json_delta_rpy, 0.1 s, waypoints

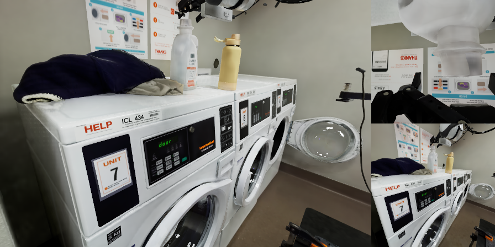R 784 -224 301, 86 -25 -44, 28 96 1, 85. Camera 207 445 136, 60 -73 -34, -76 -65 6

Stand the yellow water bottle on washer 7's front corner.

{"arm": {"position": {"x": -59.4, "y": -10.3, "z": 15.3}, "rotation": {"roll": -0.1, "pitch": 1.2, "yaw": 0.2}}}
